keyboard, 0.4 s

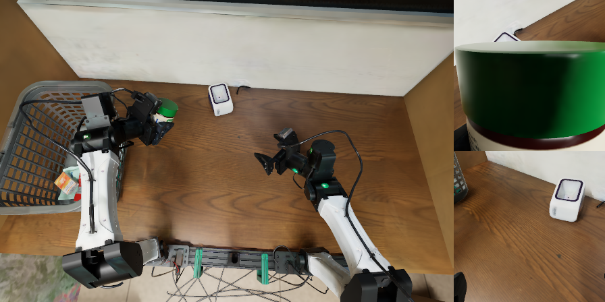R 146 677 313, -68 35 64, 70 9 70, 97. L -178 591 359, 59 54 60, 72 -1 -69, 64. Camera 908, 2 92 40, 100 -2 0

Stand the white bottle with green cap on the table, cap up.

R> a31 r11 w27 k5 q10 j1 L> d42 f30 w11 i3 e10 l4 x7
